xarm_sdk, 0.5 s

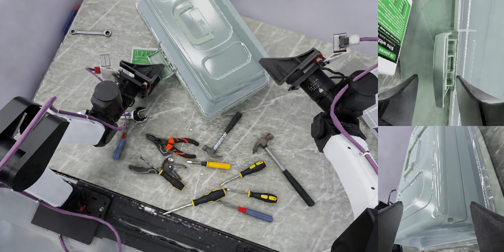R 497 -92 206, 57 82 -9, 47 -41 -78, 88. L 426 198 91, 96 -16 -22, 20 -14 97, 50. Camera 160 16 763, 20 6 -98, 33 -95 1
right.set_servo_cartesian([496.5, -92.1, 206.4, -96.5, -38.5, -30.6])
right.set_gripper_position(845)
left.set_servo_cartesian([426.1, 197.6, 90.6, 102.8, -6.1, 78.9])
left.set_gripper_position(479)

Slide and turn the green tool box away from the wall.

right.set_servo_cartesian([524.4, -72.7, 212.1, -96.2, -39.0, -32.7])
right.set_gripper_position(850)
left.set_servo_cartesian([428.1, 197.6, 93.4, 102.5, -6.1, 78.8])
left.set_gripper_position(444)
